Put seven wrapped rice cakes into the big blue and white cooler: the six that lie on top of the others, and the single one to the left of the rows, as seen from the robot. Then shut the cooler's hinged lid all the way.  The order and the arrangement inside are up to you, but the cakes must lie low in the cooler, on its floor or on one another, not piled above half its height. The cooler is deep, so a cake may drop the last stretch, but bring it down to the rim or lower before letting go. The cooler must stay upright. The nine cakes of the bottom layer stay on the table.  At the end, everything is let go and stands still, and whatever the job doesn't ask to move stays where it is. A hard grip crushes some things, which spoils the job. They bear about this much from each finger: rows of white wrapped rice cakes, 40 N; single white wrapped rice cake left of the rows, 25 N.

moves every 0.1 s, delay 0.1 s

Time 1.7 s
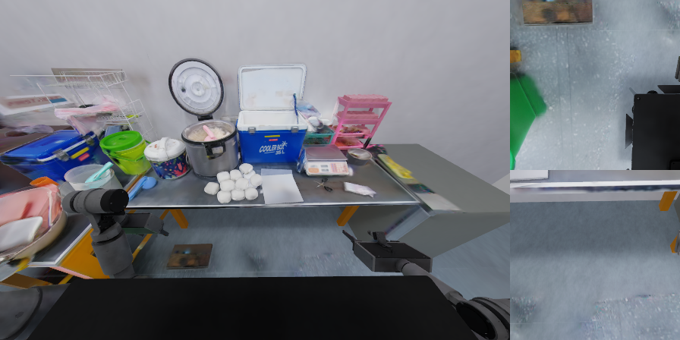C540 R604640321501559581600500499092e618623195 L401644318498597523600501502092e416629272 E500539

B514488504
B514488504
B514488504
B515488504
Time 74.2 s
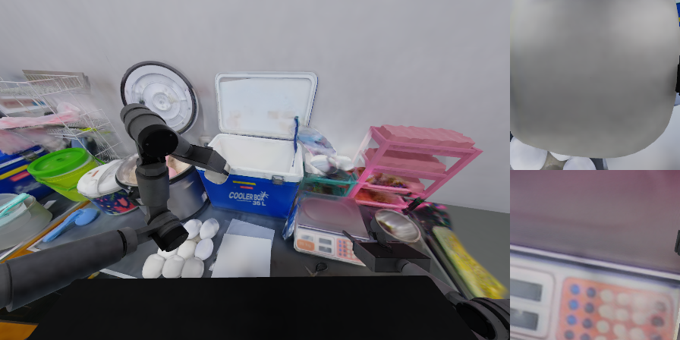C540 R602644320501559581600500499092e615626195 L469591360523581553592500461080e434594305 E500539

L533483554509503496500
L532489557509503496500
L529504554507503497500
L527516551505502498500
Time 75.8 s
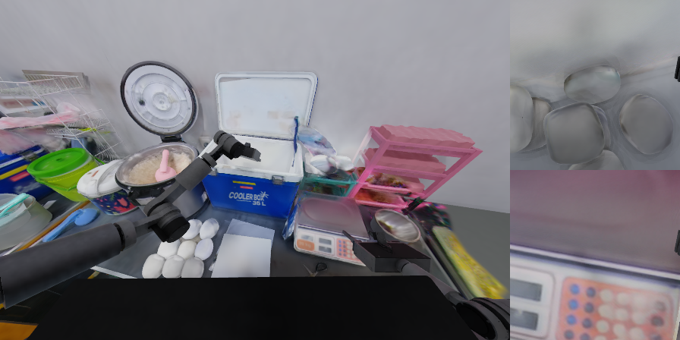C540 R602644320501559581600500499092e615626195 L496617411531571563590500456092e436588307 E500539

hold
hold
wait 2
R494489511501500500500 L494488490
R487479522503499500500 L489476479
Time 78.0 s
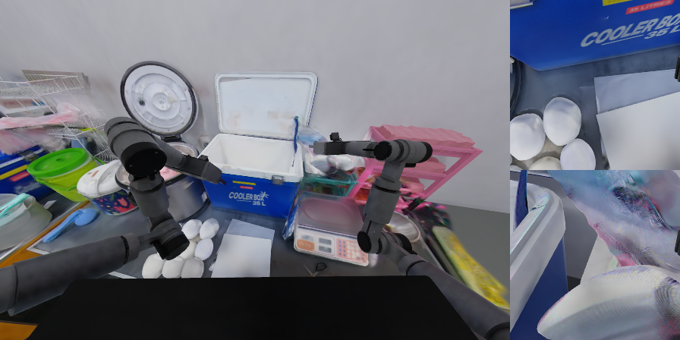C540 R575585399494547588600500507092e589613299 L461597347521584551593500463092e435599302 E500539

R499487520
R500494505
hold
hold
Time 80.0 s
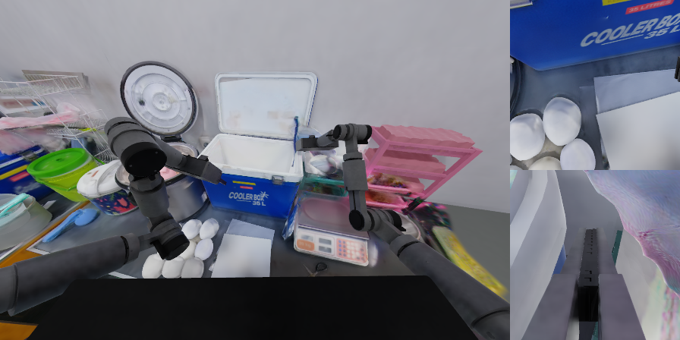C540 R568612420498569572600499504000e581599308 L461597347521584550593500463092e435600301 E500539

R506509511e497493503
R511500504
R515497501
R516497500
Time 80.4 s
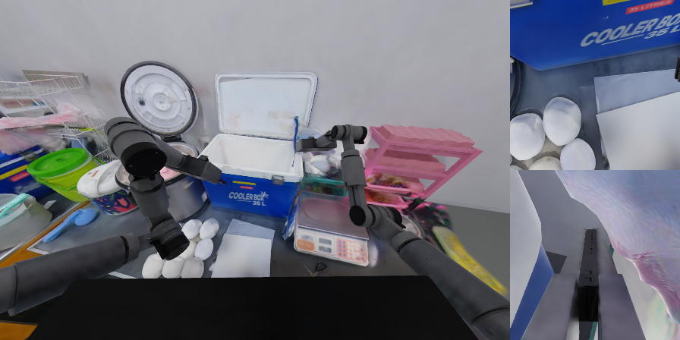C540 R571615423498571571600499504000e582597309 L461597347521584551593500463092e435600301 E500539

R516497500501502500500
R517497501
R517498502501502500500
R518499502501503500500
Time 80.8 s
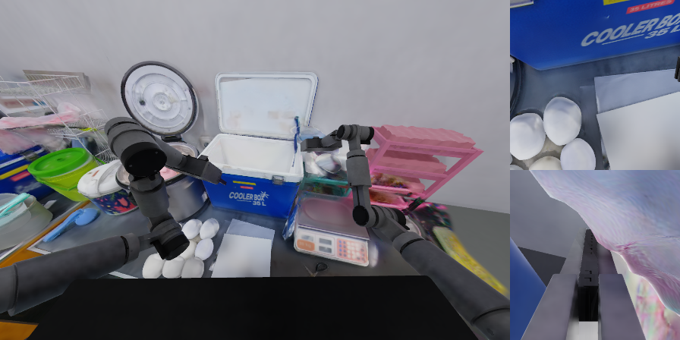C540 R578614423499570571600499502000e584597309 L461597347521584551593500463092e435600301 E500539

R517501502502503500500
R517503503502503500500e500505497
R516505503502503500500e499505497
R515507503502503500500
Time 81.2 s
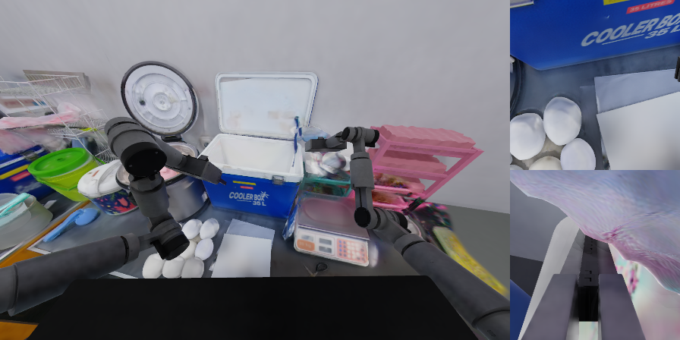C540 R584615424502568573600499498000e586599308 L461597347521584551593500463092e435600302 E500539

R516506502
R517506502501502500500
R516504501
R516502500501502500500
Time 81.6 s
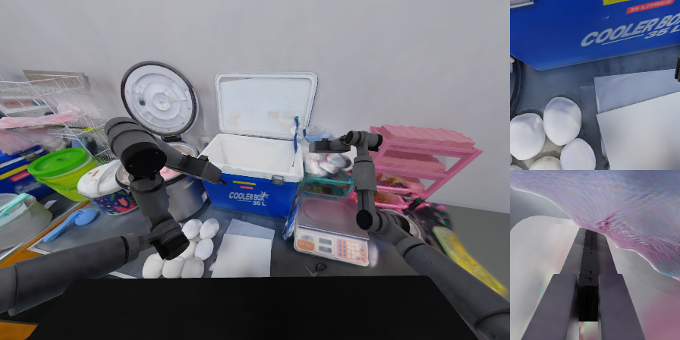C540 R592618425504567574600499495000e589601307 L461597347521584550593500463092e435600301 E500539

R517501499
R517501499500502500500
R517501499
R516501499
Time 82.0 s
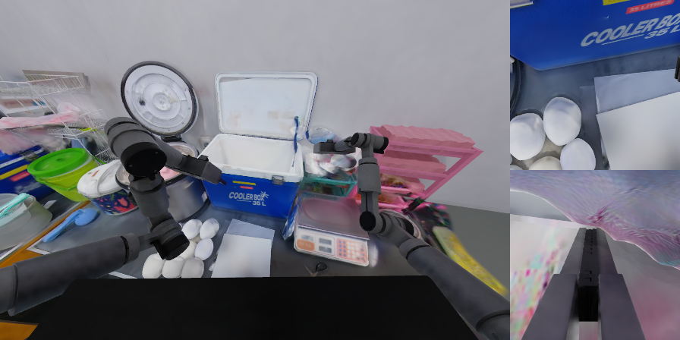C540 R598618425506566574600500493000e591602306 L461597347521584551593500463092e435600301 E500539

R516500498500501500500
R515500497
R501492494
R487485491
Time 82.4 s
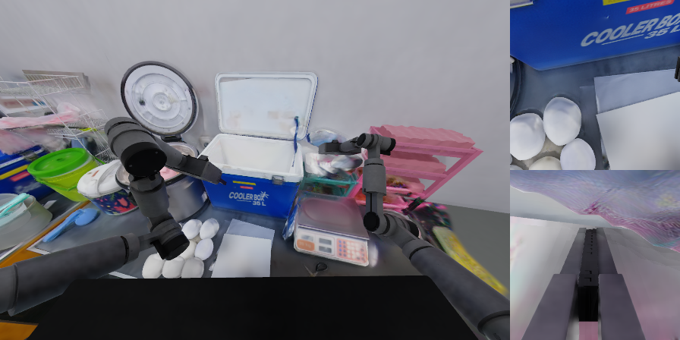C540 R602616423507566574600499491000e592603306 L462597347521584550593500462092e435600302 E500539

R483475485501499500500
R484468479502498500500
R485463476503497500500
R484461474504496500500
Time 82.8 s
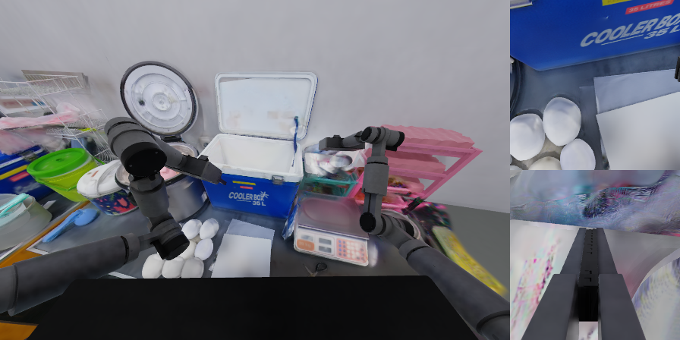C540 R595602414504564577600500494000e590604305 L461597347521584551593500463092e435600301 E500539

R484461480510491501540
R484462488516486501540
R487470495519485502540e502521485
R488474501520485503540e504521483
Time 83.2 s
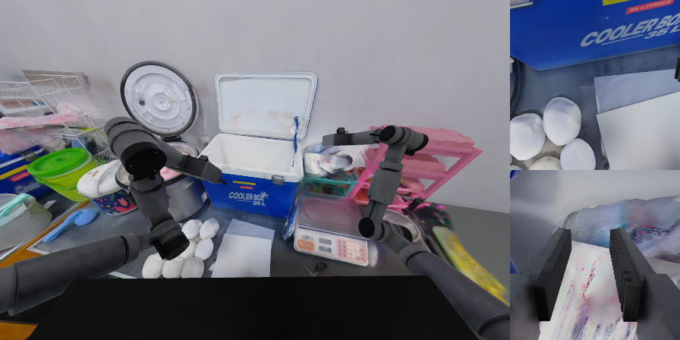C540 R588587410486543589599500515041e591609301 L462597347521584550593500463092e435600302 E500539

R487478507519484504540
R484479512518483505540
R480481520517482507531
R476484527515481508518
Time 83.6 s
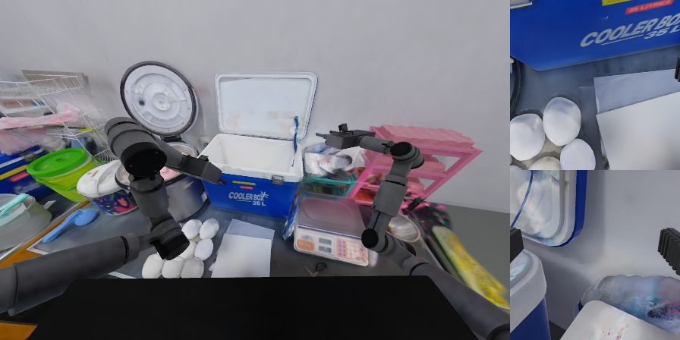C540 R581579415462520591592500538087e593612299 L462597347521584550593500463092e435600302 E500539

R475484528514481508500
R476483528514482507500
R487489516507490505500
R497494504501498502500
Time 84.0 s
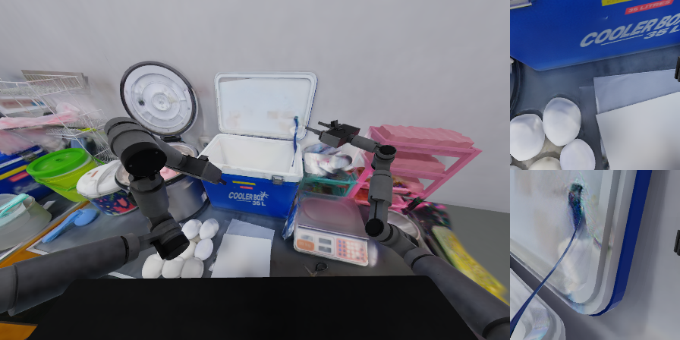C540 R571575425441501581581500559091e595607303 L461597347521584551593500463092e435600301 E500539

hold
hold
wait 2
R494500509
R487499519
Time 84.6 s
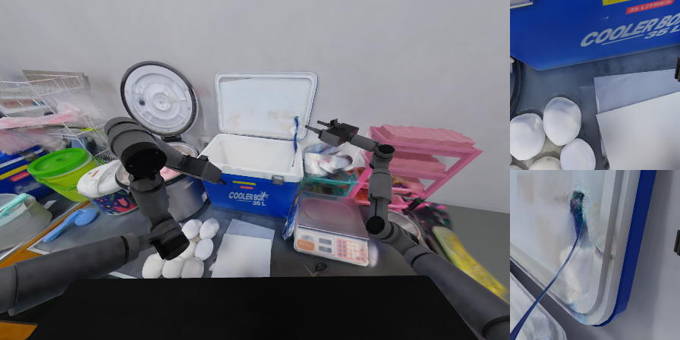C540 R571574428442501581581500558091e595604305 L462597347521584550593500462092e435600302 E500539

R484498522501499501500
R484497522
R485498517
R485498512
